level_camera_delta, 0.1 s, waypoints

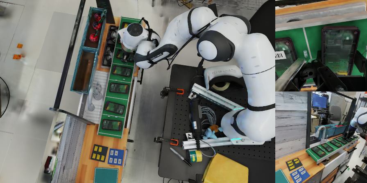R -70 1217 530, -17 98 6, -29 0 -96, 60. Camera 1291, 0 97 25, 100 0 0

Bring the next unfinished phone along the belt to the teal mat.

R500497499499499499459
